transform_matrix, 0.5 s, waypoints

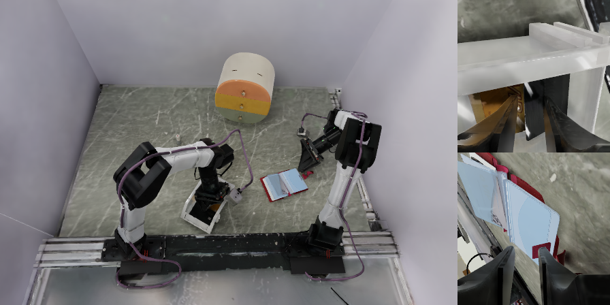R 289 -303 37, -27 74 -61, 21 -58 -79, 23. L 138 64 36, -53 -16 -83, -79 46 41, 21. Camera -175 35 938, 51 -5 -86, -3 -100 4
right matrix: 0.941 0.206 -0.269 0.289 0.338 -0.577 0.744 -0.303 -0.002 -0.791 -0.612 0.037; gripper: 0.023
left matrix: -0.317 -0.789 -0.526 0.138 -0.872 0.460 -0.164 0.064 0.372 0.407 -0.835 0.036; gripper: 0.021

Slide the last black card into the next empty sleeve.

right matrix: 0.941 0.206 -0.268 0.289 0.339 -0.577 0.743 -0.303 -0.001 -0.790 -0.613 0.037; gripper: 0.024
left matrix: -0.318 -0.794 -0.517 0.129 -0.872 0.460 -0.170 0.070 0.373 0.397 -0.839 0.041; gripper: 0.022
